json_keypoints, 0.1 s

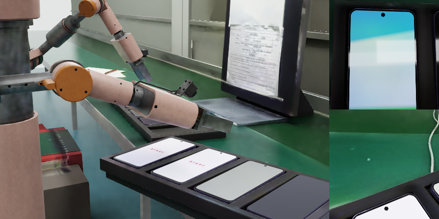R 368 -417 115, 94 -1 -35, 0 -100 2, 78. L 465 256 86, 49 -9 -86, -4 -100 8, 78. Camera -8 -1112 330, 36 90 -24, 93 -37 0
{"right": {"points": [256.1, -415.9, 157.1, 368.3, -367.5, 113.9, 368.6, -465.5, 116.2]}, "left": {"points": [405.2, 267.3, 189.4, 462.4, 207.6, 89.6, 466.7, 305.1, 81.8]}}

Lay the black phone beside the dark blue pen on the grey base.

{"right": {"points": [256.1, -416.1, 157.1, 368.3, -367.7, 113.9, 368.6, -465.6, 116.2]}, "left": {"points": [401.9, 266.1, 168.5, 459.2, 206.3, 68.8, 463.1, 303.8, 60.7]}}
